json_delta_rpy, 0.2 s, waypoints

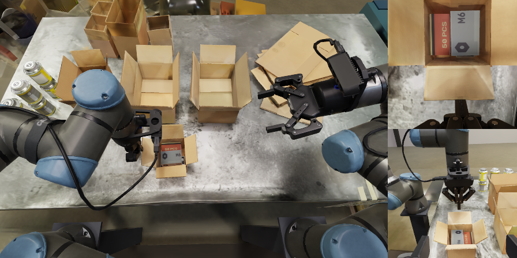R 301 -173 348, -5 94 -34, 100 5 0, 87. L 282 154 170, 0 0 -100, -100 -6 0, 0. Camera 72 -7 749, 43 -2 -90, -2 -100 1

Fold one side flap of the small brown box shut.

{"right": {"position": {"x": -0.1, "y": 0.1, "z": -0.2}, "rotation": {"roll": -0.1, "pitch": 0.0, "yaw": 0.0}, "grip": 1.00}, "left": {"position": {"x": -0.5, "y": 10.9, "z": -9.5}, "rotation": {"roll": -0.1, "pitch": -0.1, "yaw": 0.0}}}
